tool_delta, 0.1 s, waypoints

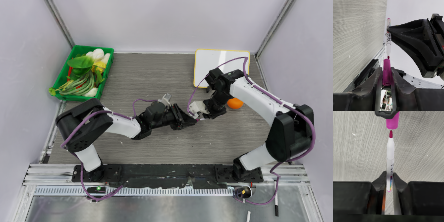R 216 718 386, -22 97 -9, -37 1 93, 9. L 122 702 354, 89 27 36, 25 -96 11, 11. Camera 836, 1 87 50, 100 -1 0

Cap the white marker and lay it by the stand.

R499500500500500499491 L500503501499500499489
